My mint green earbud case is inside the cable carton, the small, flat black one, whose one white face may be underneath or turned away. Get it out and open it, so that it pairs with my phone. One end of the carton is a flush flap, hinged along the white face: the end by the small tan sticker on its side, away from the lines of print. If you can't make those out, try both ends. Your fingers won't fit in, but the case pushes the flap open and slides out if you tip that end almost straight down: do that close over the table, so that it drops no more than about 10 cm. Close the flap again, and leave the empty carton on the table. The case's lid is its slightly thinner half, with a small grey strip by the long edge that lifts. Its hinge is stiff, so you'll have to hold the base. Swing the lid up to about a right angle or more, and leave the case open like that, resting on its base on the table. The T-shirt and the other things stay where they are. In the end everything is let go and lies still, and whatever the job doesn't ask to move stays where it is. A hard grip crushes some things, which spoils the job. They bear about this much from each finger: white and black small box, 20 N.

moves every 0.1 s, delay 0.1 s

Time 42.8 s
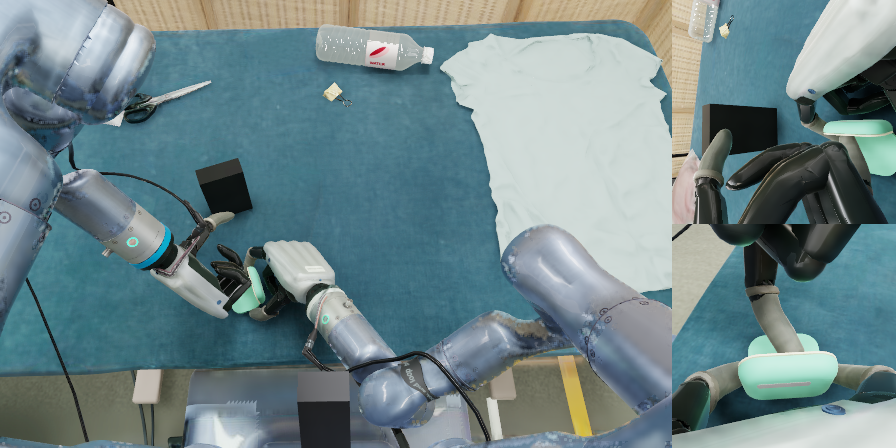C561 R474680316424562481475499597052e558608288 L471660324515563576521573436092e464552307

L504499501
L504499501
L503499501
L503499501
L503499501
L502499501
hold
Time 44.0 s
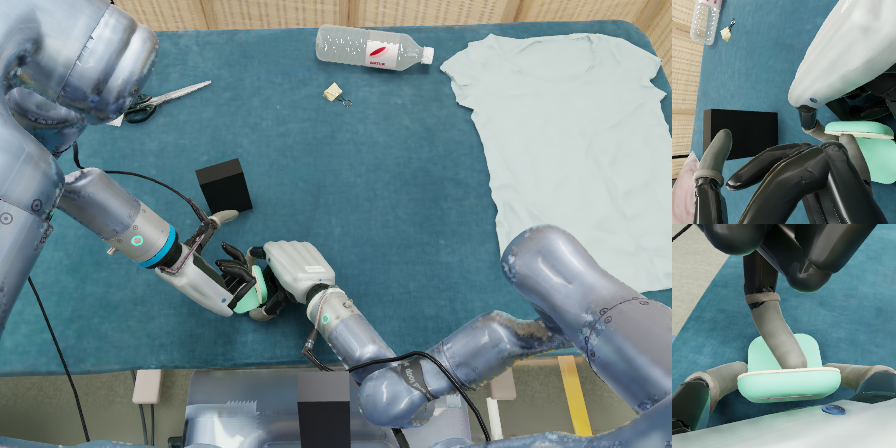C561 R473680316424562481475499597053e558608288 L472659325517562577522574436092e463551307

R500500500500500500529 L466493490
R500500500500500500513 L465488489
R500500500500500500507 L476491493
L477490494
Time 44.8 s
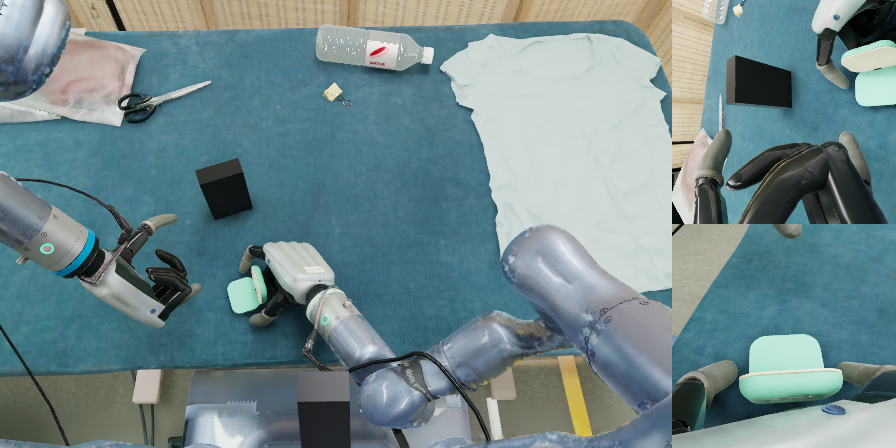C561 R474680315424562480474499597073e559607289 L454652319516562577522574436093e452548308

R525492509e516487512 L497501498
R526488509 L498501498
R520490509 L498501499
R514490506 L498500499
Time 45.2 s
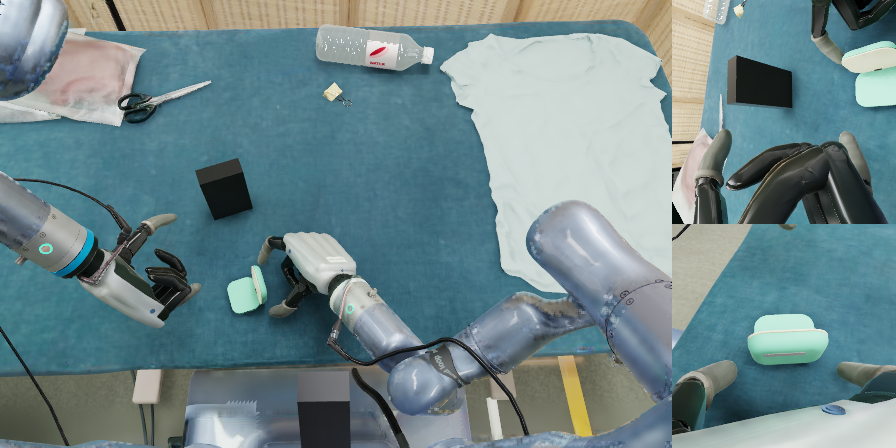C561 R482676318424562480474499597073e564603293 L454651319516562577523573436093e452548308

R512489504
R513489505
R511492504
R509494503
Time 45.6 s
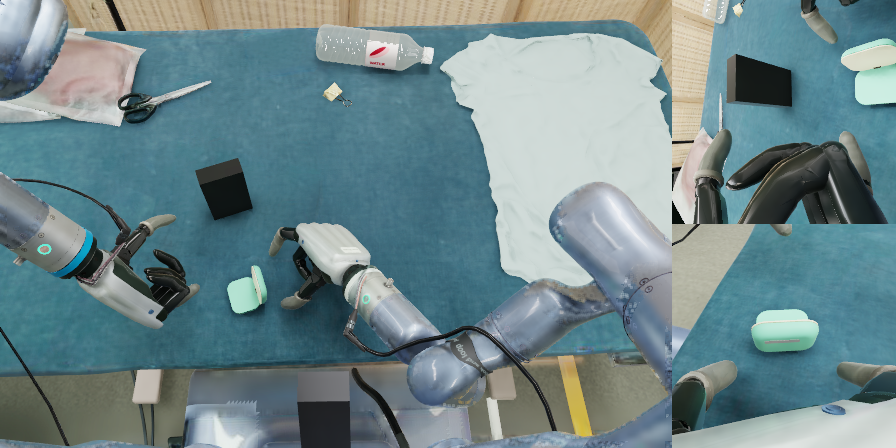C561 R486672319424561480474499597073e569600295 L453652319516562577522573436093e452548308

R507494503
R507494503
R507495503
R507495503
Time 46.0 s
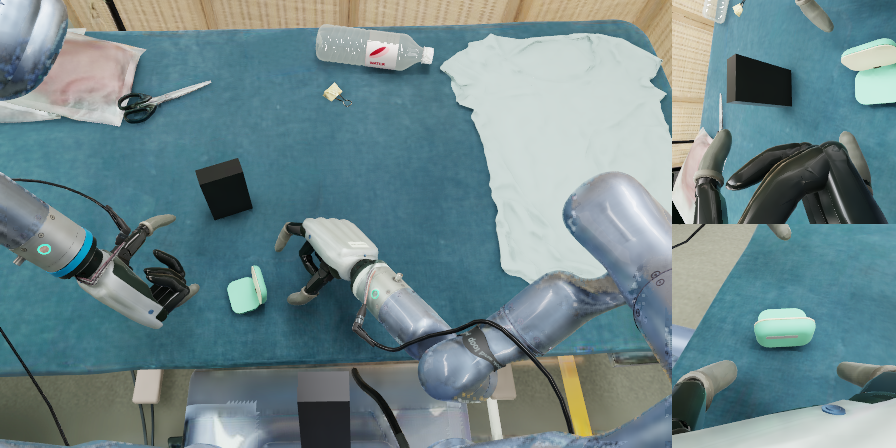C561 R488670320424561480474499597073e571597296 L453651319516562577522573436093e452548308

R505496502
R503498502
R502500501
hold
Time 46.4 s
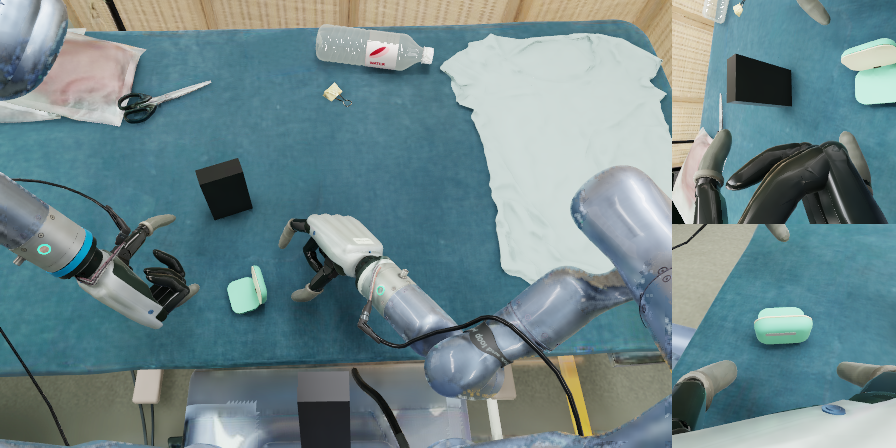C561 R490669321424561480474499597073e572596297 L453651319516562577522573436093e452548308

hold
hold
hold
hold
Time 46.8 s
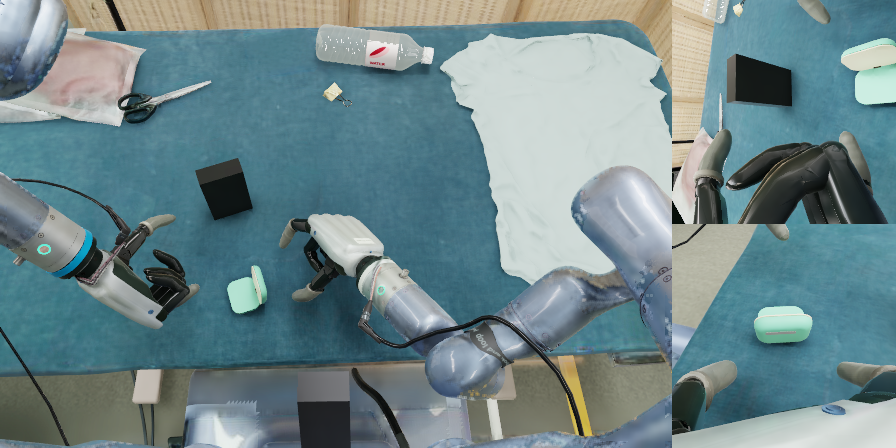C561 R490669321424562480474499597073e572596297 L453651319516562577522573436093e452548308

hold
hold
hold
hold
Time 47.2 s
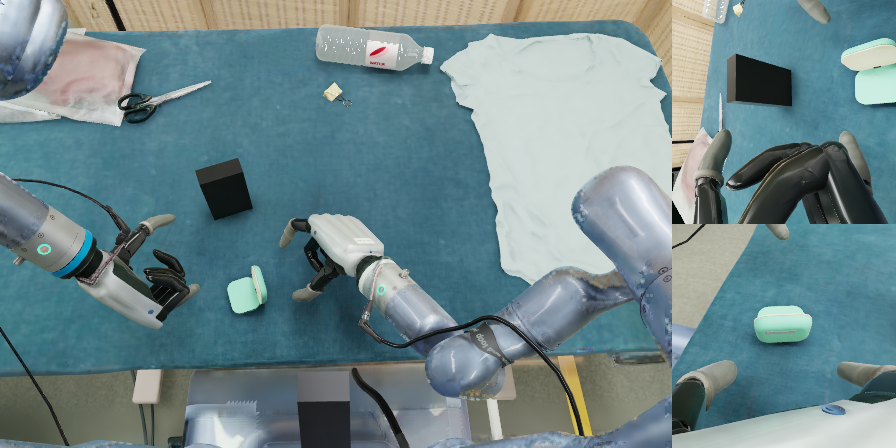C561 R490669321424562480474499597073e573596297 L453651319516562577522573436093e452548308

hold
hold
hold
hold
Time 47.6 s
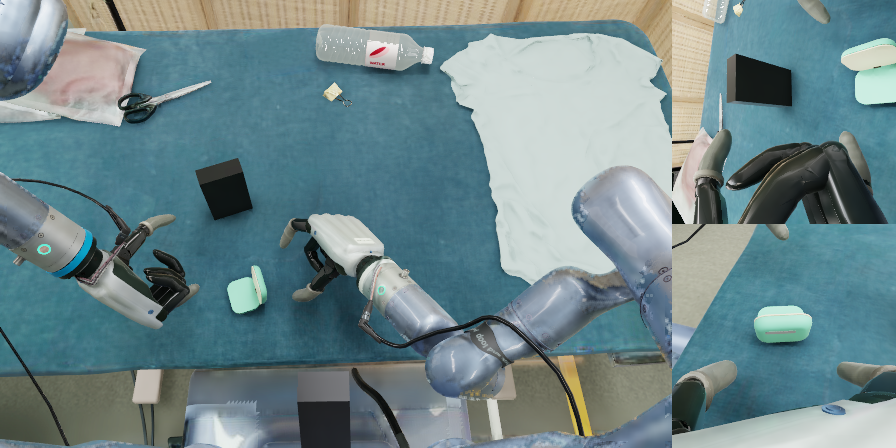C561 R490669321424562480474499597073e573596297 L453651319516562577522573436093e452548308

done
